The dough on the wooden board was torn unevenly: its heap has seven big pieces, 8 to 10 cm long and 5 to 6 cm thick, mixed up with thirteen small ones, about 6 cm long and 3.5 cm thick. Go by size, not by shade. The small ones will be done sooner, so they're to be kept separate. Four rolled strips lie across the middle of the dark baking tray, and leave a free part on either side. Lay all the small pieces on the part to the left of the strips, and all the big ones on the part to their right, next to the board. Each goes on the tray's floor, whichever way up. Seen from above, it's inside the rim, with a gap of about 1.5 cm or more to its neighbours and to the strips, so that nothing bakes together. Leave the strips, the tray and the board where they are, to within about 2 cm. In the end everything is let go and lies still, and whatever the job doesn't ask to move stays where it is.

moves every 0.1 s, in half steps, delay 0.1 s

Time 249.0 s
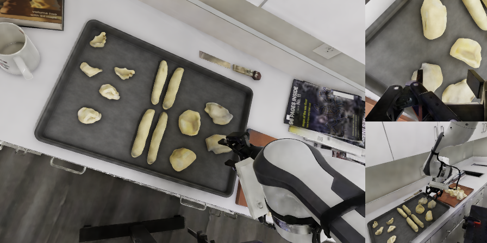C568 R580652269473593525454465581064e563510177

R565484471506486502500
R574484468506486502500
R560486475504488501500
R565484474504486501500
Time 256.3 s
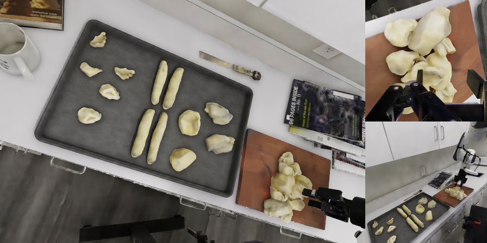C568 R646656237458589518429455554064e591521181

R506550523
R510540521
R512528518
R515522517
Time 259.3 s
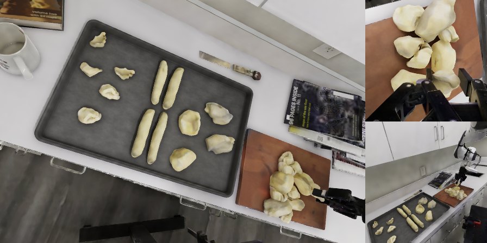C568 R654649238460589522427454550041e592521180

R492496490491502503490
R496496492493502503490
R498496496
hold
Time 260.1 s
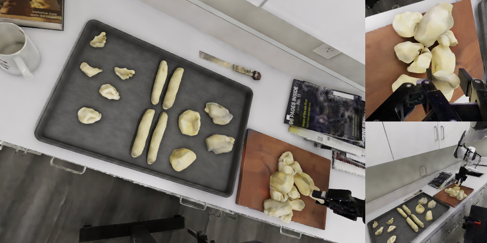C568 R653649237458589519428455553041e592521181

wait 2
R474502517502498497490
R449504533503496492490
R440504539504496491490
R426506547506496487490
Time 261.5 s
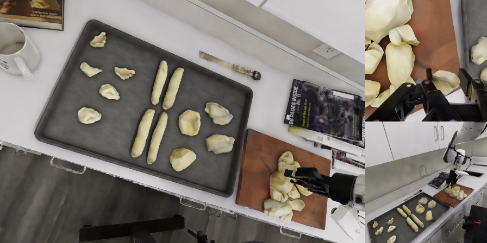C568 R628651254467593519419462544041e580516181

R432504537509500487490
R425506541510500485490
R437504533508502488490
R434504531508500488490
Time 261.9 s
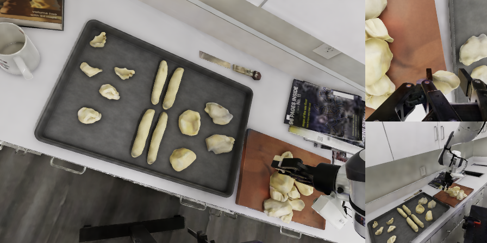C568 R618652261472594521416465541041e575514181

R435504533509500487490
R426504539510500485490
R440504529508500488490
R437504530506500487490
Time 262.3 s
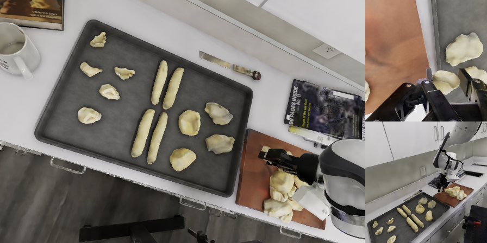C568 R608653268476594523413469538040e572514182

R437504533506500487490
R430504537507500486490
R443504527508500488490
R441506528506500487490
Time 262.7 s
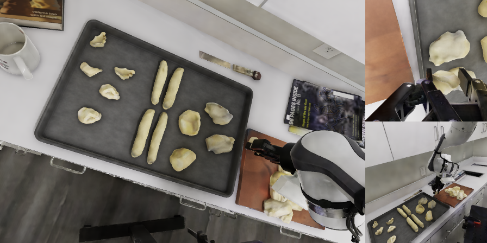C568 R598653275480595524411472536040e568514183

R440506532506500487490
R433508539507498486490
R447510529506498487490
R446514531504498486490
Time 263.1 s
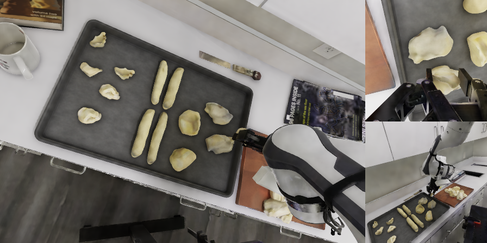C568 R588652281484595526409475533040e564514185

R446518531504498483490
R437518540504498483490
R450518532504498486490
R448518538504498486490
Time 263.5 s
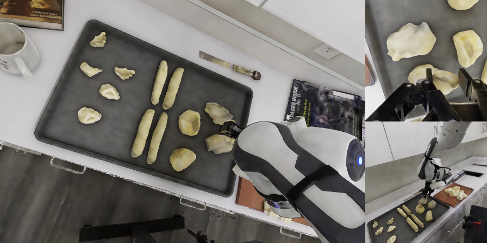C568 R578653286489596527407480531040e560515187

R450516543506496484490
R443516553506496484490
R456516545506498487490
R453516548506498487490
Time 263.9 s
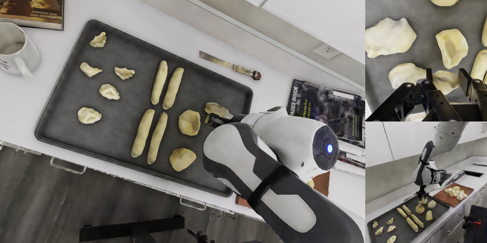C568 R568654292493596528405485528040e556516190

R452518550506498484490
R444518559506496484490
R455516549506496487490
R451518552506496487490
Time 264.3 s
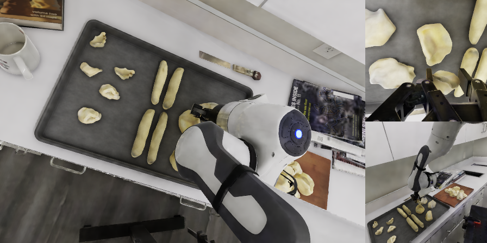C568 R557654298498596529404490526040e549519194

R451518556506496484490
R442516562506496484490
R453516553506496487490
R448518552506496487490
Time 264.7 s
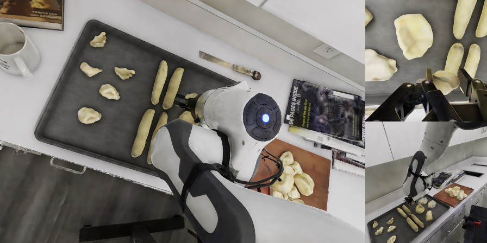C568 R549655304502595531403495524040e542522196

R449520555504496486490
R440518561503496485490
R452518550503496488490
R447520551502496487490
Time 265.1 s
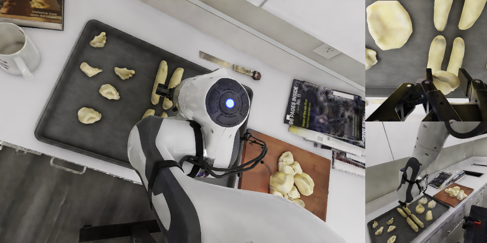C568 R540655311507594533402500521040e534526199

R446522553502496487490
R438520560501494484490
R451520549501496488490
R447522551502496487490
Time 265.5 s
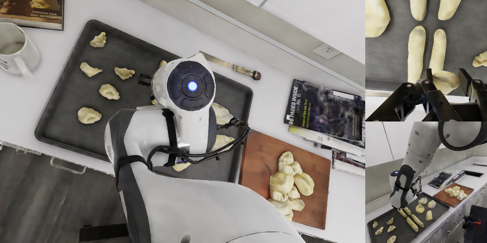C568 R530656317511593534402505519040e527531201

R445522554500496486490
R438522560501494484490
R450520551502496487490
R447524554502496487490
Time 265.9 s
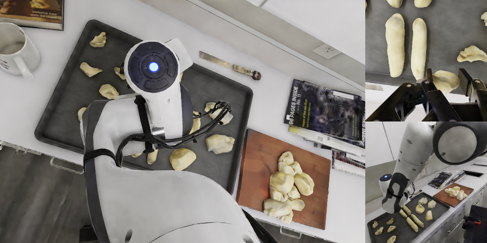C568 R520656324515593535402510517040e520537202

R446526556500496486490
R436526563501494484490
R451524552502496487490
R452534557502496487490
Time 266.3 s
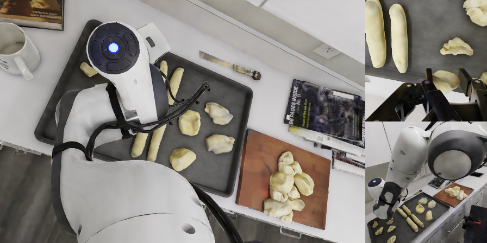C568 R511657330519591536402515514040e514544205

R453544563502496487490
R459546562501496488490
R470560559501496488490
R485566555501496491490
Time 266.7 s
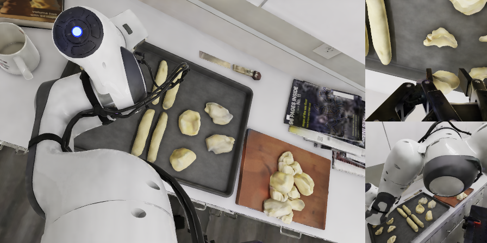C568 R504660336523590536403520513040e511553208

R497568551500498493490
R504556541
R511550534
R511546527
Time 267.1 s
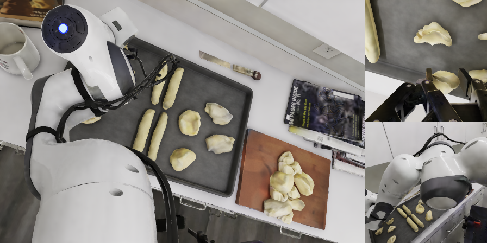C568 R503667341526589537403523512040e510561211

R510542521
R509542518
R507540514
R506540513
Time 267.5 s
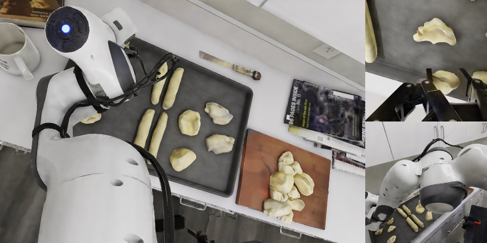C568 R504669343527589538404524512040e510565213

R506540513
R507540512
R504536508
R503532507
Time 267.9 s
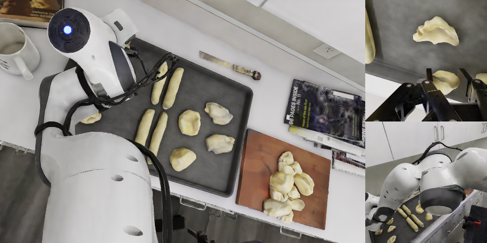C568 R505672344528588538404525512040e511567214

R501528506
R501524503
R501524503497500505515
R502524501497500505515
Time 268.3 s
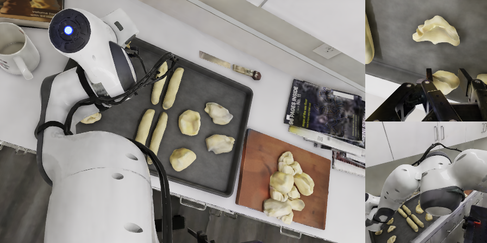C568 R505672345527589538404524512040e511569214

R502522501498500503515
R501516503499500502509
R499508502
R497502501
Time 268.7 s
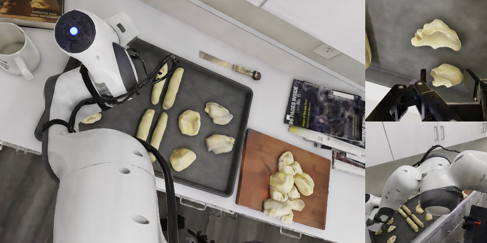C568 R505675345526589537404523512055e512570215

hold
hold
hold
hold
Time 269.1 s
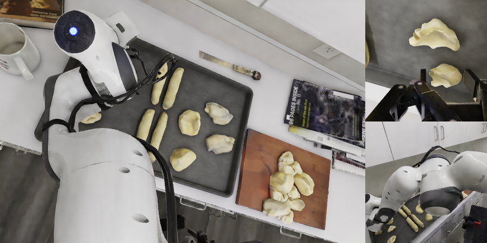C568 R505675345526589537403523512055e512570215

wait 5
R496486492
R493474486
R490446472
R490420457497498501500
R517420439496496499500
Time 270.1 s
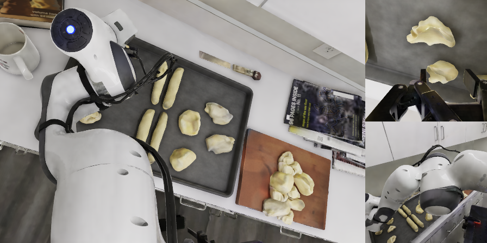C568 R503671345525589538403522512055e512566214

R545428425494494498500
R569442414494492498500
R561462430496492499500
R566476429496492499515
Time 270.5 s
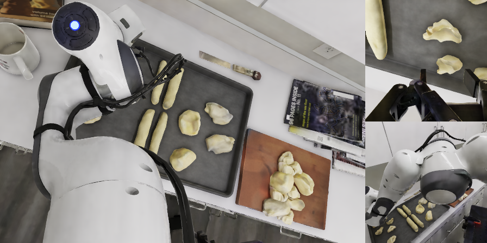C568 R509662338525590536403523510055e512555210

R571484429496490499515
R579486428496488499512
R567486439497490501500
R570484438497488501500
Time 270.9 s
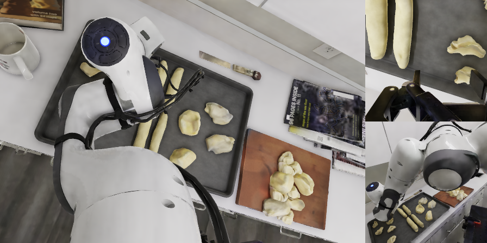C568 R519661331524591535403523506071e515547207

R573484438496488502500
R580486433496486502500
R564486444498488503500
R563486441498488503500
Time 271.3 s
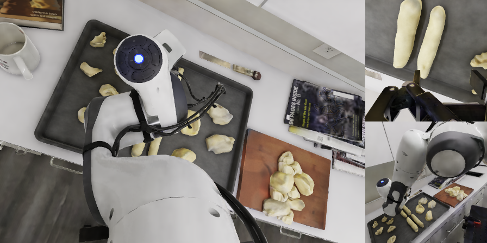C568 R530661325523591534403524502071e520540205

R563486438497488505500
R569486436497486505500
R557486444497488505500
R559484443498488503500
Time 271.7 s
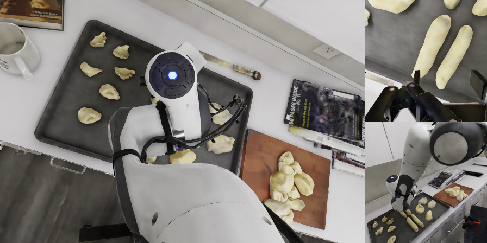C568 R541661319522592532403524497071e526535204

R560484442498486503500
R567484436498486503500
R554486444499488504500
R558484445499488504500
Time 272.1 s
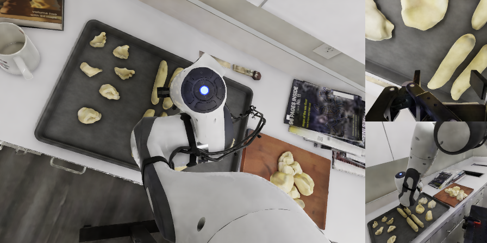C568 R552660313520593531403523493071e532530203

R559484443499486504500
R569484440499486504500
R556484448499488504500
R557482447499488504500
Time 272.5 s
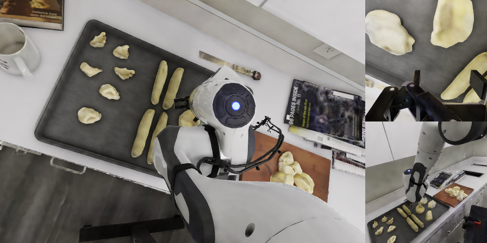C568 R562660306518594530403522488071e540526201

R558482445501488503500
R566484441501486503500
R553484449501488503500
R557484447501488503500
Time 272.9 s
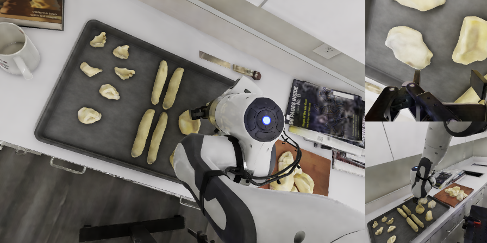C568 R573659300516594529404521484071e548523199

R560484446501488503500
R568484442501486503500
R555484450502488501500
R558482449502490501500
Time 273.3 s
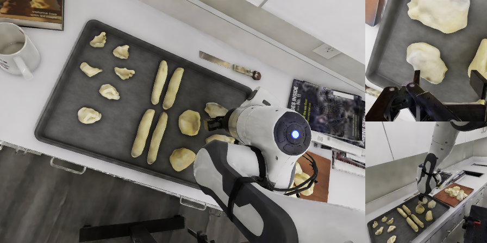C568 R583659294513595528404520479071e556521196

R558484449502488501500
R565484445501488503500
R554486452502490501500
R559484451502490501500
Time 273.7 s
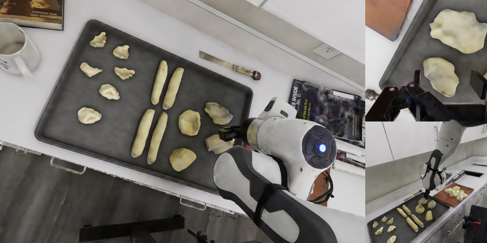C568 R594658288512596527405519474071e563519193

R559484448502490501500
R565486445501490503500
R554486452501492503500
R557486451501492503500
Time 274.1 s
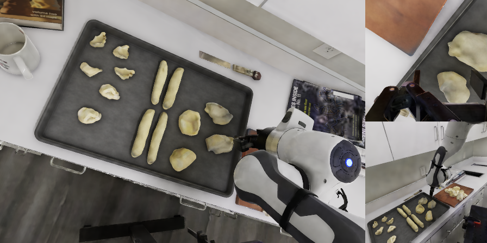C568 R604658282510596527406518470071e569518190

R557486447499490502500
R565488442499488502500
R552488448499490502500
R554488447497492501500
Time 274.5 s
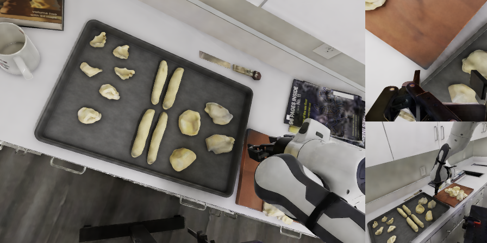C568 R615657276508596527408517466071e575517186

R557488447496490502500
R564486444496490502500
R553486453498492503500
R556486456499492502500
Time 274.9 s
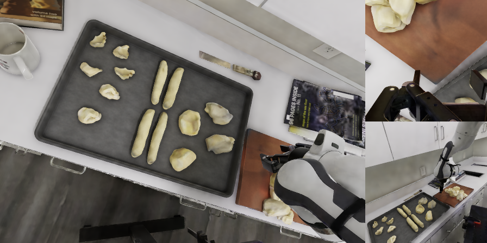C568 R625657269506597525409516462071e579516182

R559486458499490502500
R569488454498488503500
R558488464498492503500
R560488463499492502500
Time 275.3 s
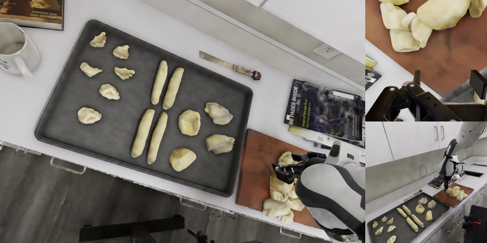C568 R635656262505597524411515457071e583516179

R562490464499490502500
R570490460499490504500
R558492467499492504500
R563494467501492503500
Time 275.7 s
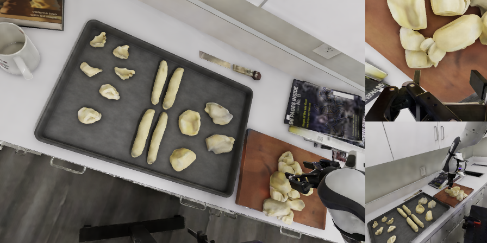C568 R645655256503597523413514454071e586516176

R567498468501490503500
R568500466499490504500
R562502472499492504500
R556504477501492503500
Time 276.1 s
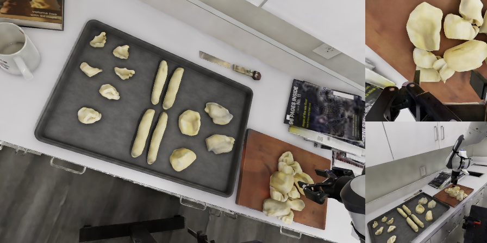C568 R655654249501597522415512449071e589517174

R547506483501494503500
R540506486
R535506487499496502500
R531504489
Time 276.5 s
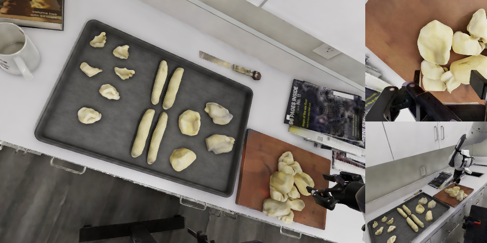C568 R660654247500597522416512448071e592518173

R527504489
R527504489499496502500
R525504488
R525504488
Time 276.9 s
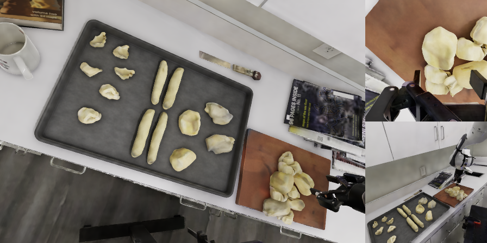C568 R663653246499598522416512446071e593518173

R522506488
R517506492
R513506494
R509506497
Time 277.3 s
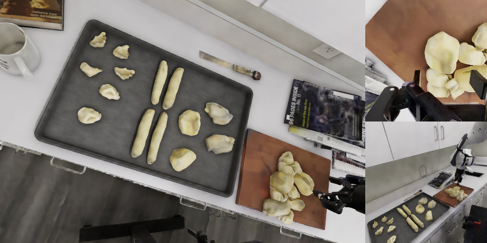C568 R665653245499598522417511446071e594519172

R508506496
R508506496
R508504496
R506504499
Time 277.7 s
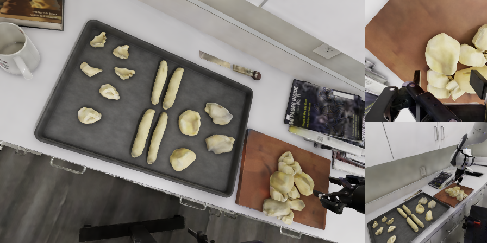C568 R666654244499598522417511446071e594519173

R503502499
hold
hold
hold
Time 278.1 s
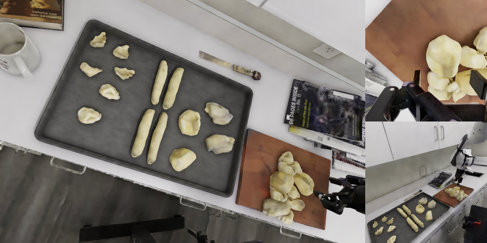C568 R666654244499598522417511446071e594520173

hold
R495504504493500493500
R492510509487500484500
R490520515481502478500
R487530520479506474500
R489550519486506478500
